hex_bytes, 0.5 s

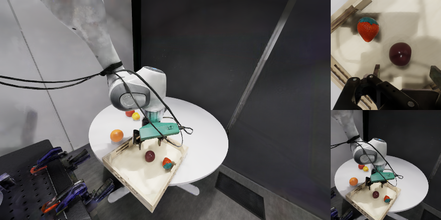R -30 393 354, 0 100 0, -94 0 -34, 83. Camera 476, 5 47 88, 99 -11 0

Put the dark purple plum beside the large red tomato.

84C7B99AD8247E77FF1F1
